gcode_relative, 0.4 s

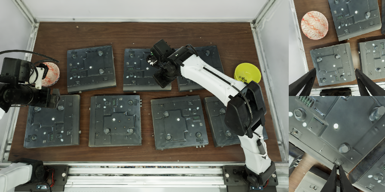R 383 -71 61, 16 15 -98, 66 -76 0, 4. L 265 362 163, 32 -4 -95, -13 -99 0, 87. Camera -1 6 861, 36 0 -93, 0 -100 0

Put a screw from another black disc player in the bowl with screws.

T1 G91 G1 X0.0 Y0.1 Z28.3 A0.0 B0.0 C0.0 S0.0
T2 G91 G1 X0.0 Y0.0 Z0.0 A0.0 B0.0 C0.0 S88.2
